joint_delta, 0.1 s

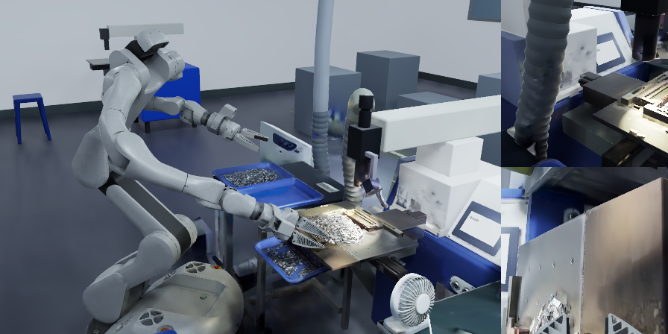R joints -7 -59 -74 -89 146 1 -4, 699 -184 33, 77 42 -48, -33 -39 -86, 24. L joints 127 -5 -8 -164 -5 16 -6, 348 261 191, 94 0 -33, 0 -100 -1, 119. Camera 955 -1619 811, -31 89 -34, 94 33 0

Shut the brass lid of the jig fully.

R496494500501503496504501
